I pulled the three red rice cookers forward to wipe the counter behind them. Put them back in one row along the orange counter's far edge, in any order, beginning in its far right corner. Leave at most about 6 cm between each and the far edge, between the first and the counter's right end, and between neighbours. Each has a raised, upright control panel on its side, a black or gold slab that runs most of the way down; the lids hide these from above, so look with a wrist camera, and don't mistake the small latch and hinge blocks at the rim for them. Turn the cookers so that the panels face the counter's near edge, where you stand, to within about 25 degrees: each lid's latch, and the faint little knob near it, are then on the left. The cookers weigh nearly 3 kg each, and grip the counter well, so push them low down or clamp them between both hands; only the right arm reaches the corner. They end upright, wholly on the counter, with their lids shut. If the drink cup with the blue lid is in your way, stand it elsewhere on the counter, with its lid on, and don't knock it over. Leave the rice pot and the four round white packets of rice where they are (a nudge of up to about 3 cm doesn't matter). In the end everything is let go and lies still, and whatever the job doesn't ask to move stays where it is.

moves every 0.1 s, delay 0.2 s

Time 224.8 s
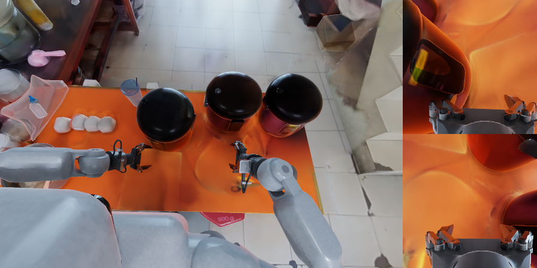C567 R540700308475586544505456590089e589624188 L447721310551580530488542410090e331619277

L517499490499498499500
L519498491499499498500e516496521
L519498492499499498500e519493523
L517498493500499499500
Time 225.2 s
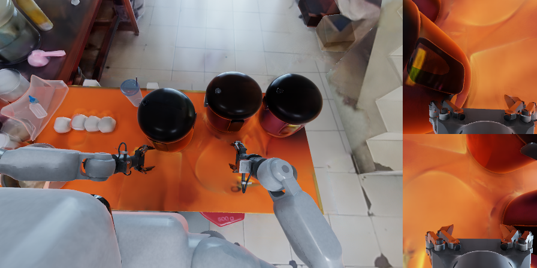C567 R540700308475586544505456590089e589624188 L450722309549581534494542409090e335621283

L512498496
L510496499e511487512
L508495502e512479513
L507494505
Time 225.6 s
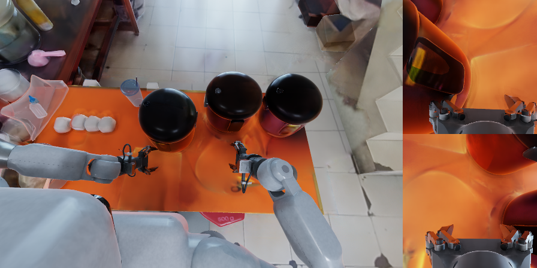C567 R540700308475586544505456590089e589624188 L454722309547581535497541409090e341620288

L506494508
L507493512e510483508
L506491515502500498500e513477510
L504490519503500498500
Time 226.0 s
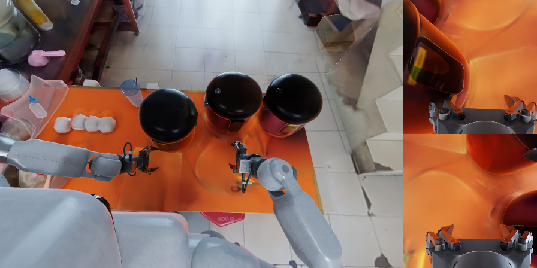C567 R540700308475586544505456590089e589624188 L455722308548582532495539408090e344614291

L504491520504500498500
L505493522504499499500e511486507
L504494524504499499500e514483509
L504493526505499499500
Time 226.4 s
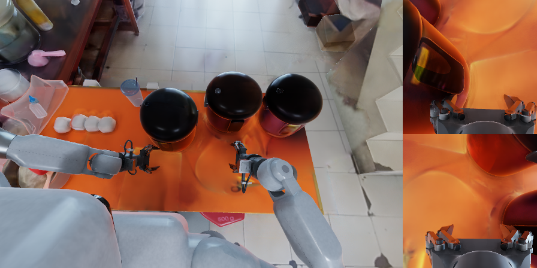C567 R540700308475586544505456590089e589624188 L456721309549582530495537407088e347609294

L502494526505498499500
L502495527505497499500
L503494528505497499500e512487507
L502493529505498499500e514483507
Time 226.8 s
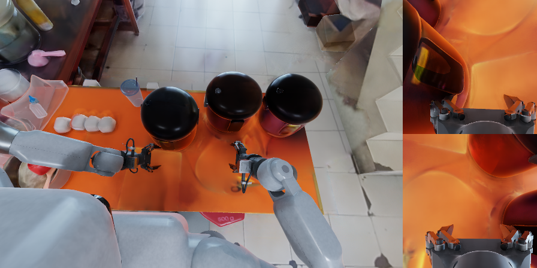C567 R540700308475586544505456590089e589624188 L457721310549582530494537407088e351605297

L501492530506498500500
L500493529505497500500
L501493529505498499500
L501493531505498499500e507489503
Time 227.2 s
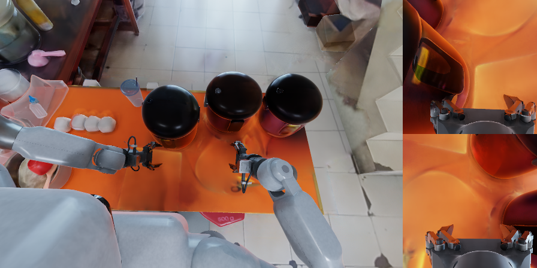C567 R540700308475586544505456590089e589624188 L459721312549582530495537407088e355601299

L501492532505497499500e510488504
L501493531506497499500
L501494531506497499500
L501494531505497499500
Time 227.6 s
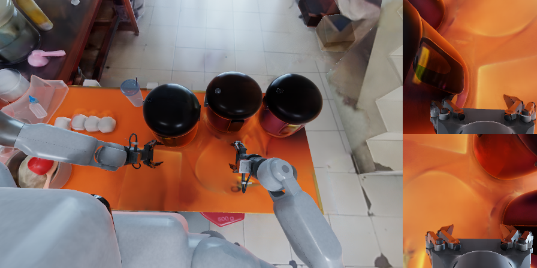C567 R540700308475586544505456590089e589624188 L460721315550582529495536407088e358599300

L501493534506497499500e506493502
L501493533505497499500e508492503
L499491532506497500500
L499490529505497500500
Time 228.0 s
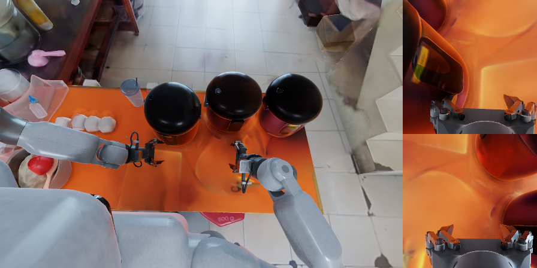C567 R540700308475586544505456590089e589624188 L461721317550581530495537407088e360598301

L499490528505498499500
L499489529505498499500
L500490530505497499500
L500491530505497499500
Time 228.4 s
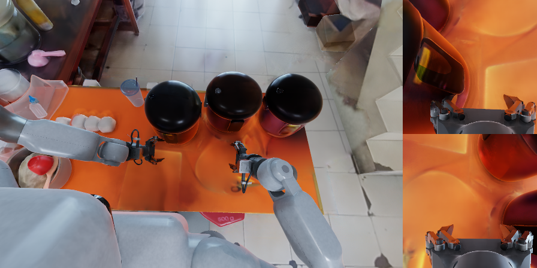C567 R540700308475586544505456590089e589624188 L461721319550582530495537407088e361597301

L501491530505497499500
L502491530505497499500
L502491530505498499500
L502492530505498499500
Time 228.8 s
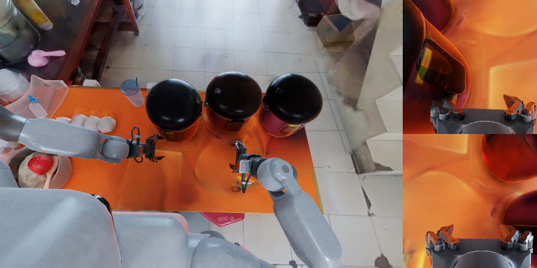C567 R540700308475586544505456590089e589624188 L461720322549582530496537407088e361596301

L502492529505498499500
L502491530505497499500
L502491529505497499500
L502491529505498499500
